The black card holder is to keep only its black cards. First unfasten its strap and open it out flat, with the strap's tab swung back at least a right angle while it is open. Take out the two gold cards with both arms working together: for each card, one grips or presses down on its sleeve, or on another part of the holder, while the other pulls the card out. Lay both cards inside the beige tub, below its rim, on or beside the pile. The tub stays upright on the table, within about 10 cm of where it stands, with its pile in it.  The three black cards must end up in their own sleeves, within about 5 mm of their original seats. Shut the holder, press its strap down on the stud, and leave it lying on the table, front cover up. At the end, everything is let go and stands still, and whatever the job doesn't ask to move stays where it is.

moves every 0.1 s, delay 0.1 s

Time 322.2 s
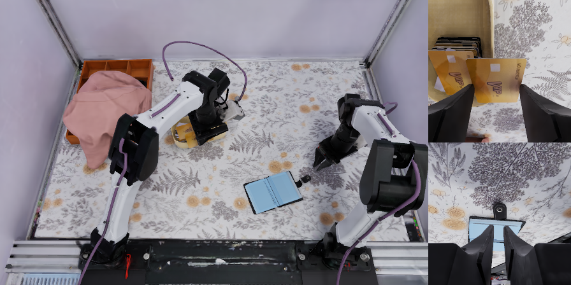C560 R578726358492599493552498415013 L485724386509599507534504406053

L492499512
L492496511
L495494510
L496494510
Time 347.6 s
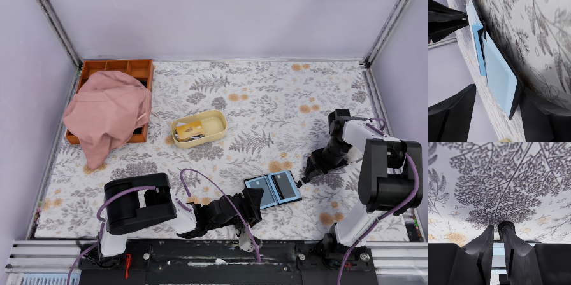C560 R574739356491600496538500408013 L531733337585543531459590485050

R500504497
R500503497
R500503497
R500503497
R500504497 L501492500
R500504497 L501484501
R500503497 L504475502
R500504496 L505467503
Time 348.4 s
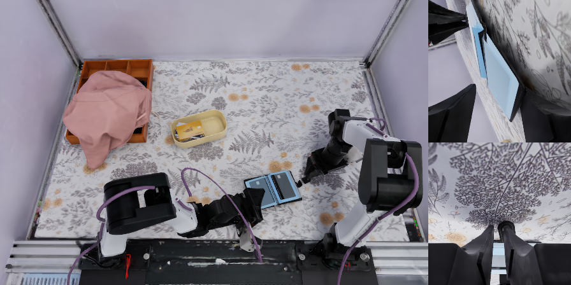C560 R574739356491600496538500408013 L532733336584546530457589485050

R500503497 L513460507
R500504497 L518457510501499497500
R500504496 L524461512501499497500
R500503497 L525466513
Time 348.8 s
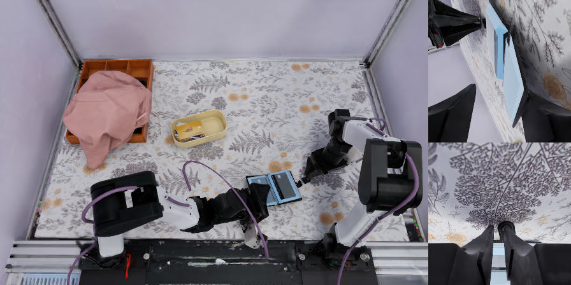C560 R574739356491600496538500408013 L537725338584546529457589484050

R500504497 L528473513
R500503497 L530479514
R500503497 L532490515
R500503496 L531503515
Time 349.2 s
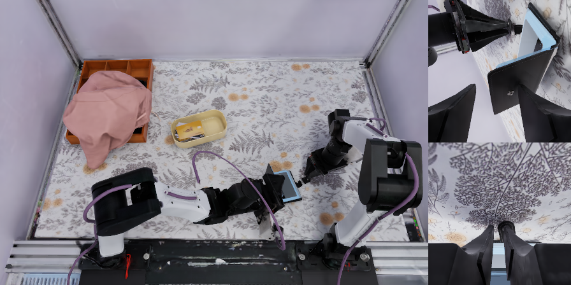C560 R574739356491600496538500408013 L546717341585543529460590485050

R502495497 L523512513
R504486498 L518514511
R506478498 L506514507501499500481
R508470500 L500510504501499499481
